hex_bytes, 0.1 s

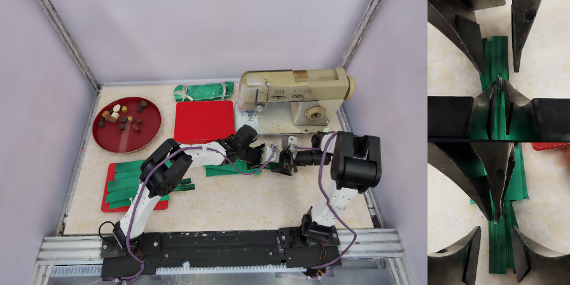R 216 918 447, -92 37 14, 15 1 99, 41. L 188 921 449, 85 52 -5, -17 18 -97, 10. Camera 954, -2 86 51, 100 2 0

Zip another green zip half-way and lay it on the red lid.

8008008008008008008648038037FF7FC802808FFF
